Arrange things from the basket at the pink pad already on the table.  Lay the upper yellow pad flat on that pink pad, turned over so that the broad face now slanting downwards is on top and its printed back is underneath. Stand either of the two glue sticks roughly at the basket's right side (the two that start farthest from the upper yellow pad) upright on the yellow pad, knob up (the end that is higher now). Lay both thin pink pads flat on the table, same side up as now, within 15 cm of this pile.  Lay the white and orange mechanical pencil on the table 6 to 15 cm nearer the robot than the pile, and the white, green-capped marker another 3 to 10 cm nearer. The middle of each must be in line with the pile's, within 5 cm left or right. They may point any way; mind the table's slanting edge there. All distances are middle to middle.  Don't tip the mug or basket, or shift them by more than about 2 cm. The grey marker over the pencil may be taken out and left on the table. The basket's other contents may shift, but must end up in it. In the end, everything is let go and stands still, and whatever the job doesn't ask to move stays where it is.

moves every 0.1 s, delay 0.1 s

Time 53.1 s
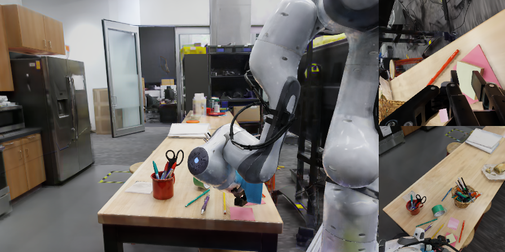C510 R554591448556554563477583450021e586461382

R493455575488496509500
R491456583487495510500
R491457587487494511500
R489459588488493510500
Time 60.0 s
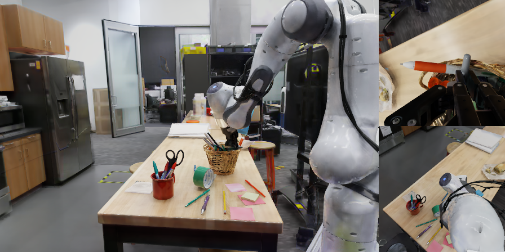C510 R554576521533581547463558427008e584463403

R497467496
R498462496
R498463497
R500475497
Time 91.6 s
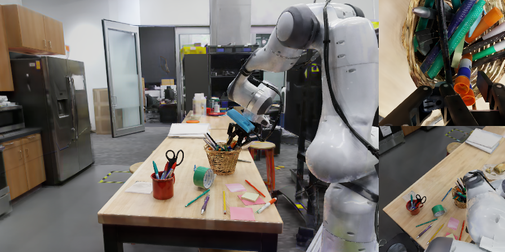C510 R549578531458586529443450565034e584466411

R500499498
R500499498500500500466
R500499498500500500466
R500499498500500500470
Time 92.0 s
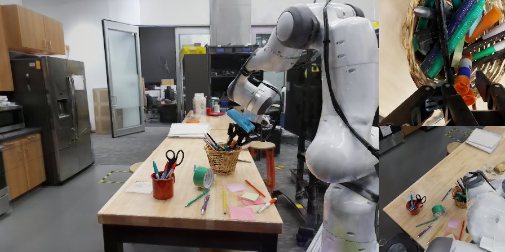C510 R549578531458586529443450565026e584466411

R499499497499500500479
R498499497499500500481
R498499497499500500481
R498500497499500500481
R499500497
R499500497
R499501497
R499501497
R501499497
R503497496
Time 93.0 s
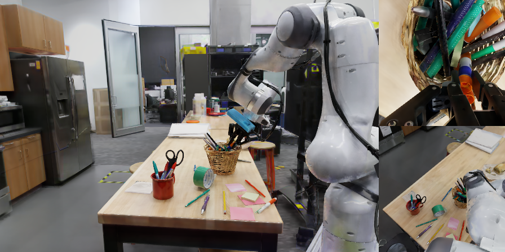C510 R549577531458586529443450565019e585465411

R508490494
R513483492
R518472490
R522463488
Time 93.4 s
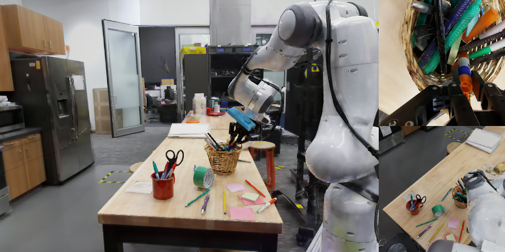C510 R551574530459586529442451565017e586464408

R519464488499500501484
R515468489500500502484
R508480492500500502484
R505491495
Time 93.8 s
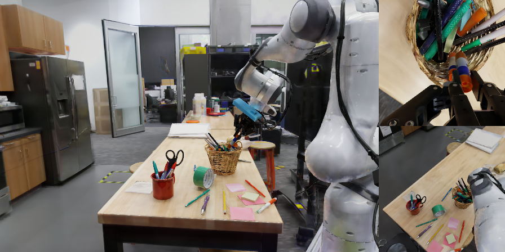C510 R555565528458586529442450564017e590462403

R503498497
R503501499
R503501500
R503500501
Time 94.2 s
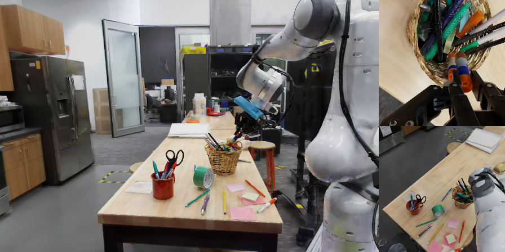C510 R555563527457586529442449564017e591462401

R502500501
R502500501
hold
hold
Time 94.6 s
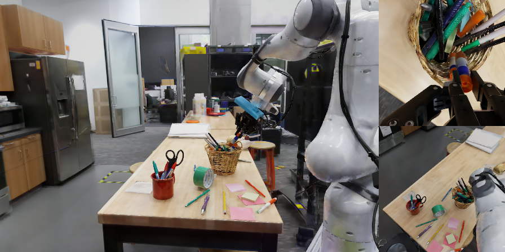C510 R556564527457586529443450565017e592462400

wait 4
R499496498499500499490
R499493495
R499486487499501498490
R498480480499502497490
R497478470498503495490
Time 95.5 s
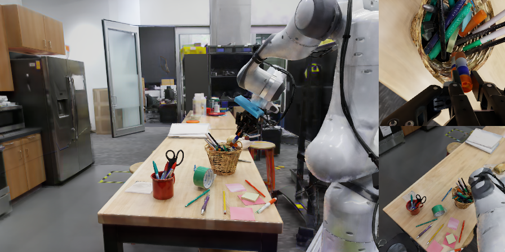C510 R557561526460587528442453566017e593461398

R496478460497503494490
R496482450496504492490
R497485444495504491490
R497492437495505489490
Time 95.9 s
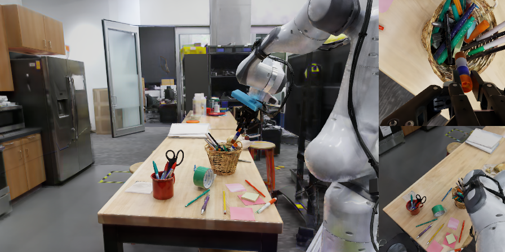C510 R556556517468591525441460570017e596460390

R497498433494506488490
R497507428494507486490
R498513425494507485490
R498522421495508483490
